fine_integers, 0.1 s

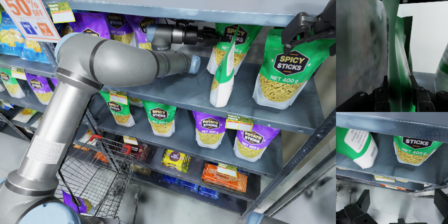R 371 -231 324, 48 0 -88, -1 -100 0, 88. L 730 -102 183, 4 -100 -8, -100 -4 1, 30. Camera -39 15 559, 66 13 -74, 12 -99 -6
37085,-23067,32388,30422,-165,7795,8759,72973,-10237,18254,13024,-12400,11979,2953

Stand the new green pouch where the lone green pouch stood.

37086,-23067,32391,30422,-165,7796,8760,73088,-11251,16898,13014,-12574,11970,15
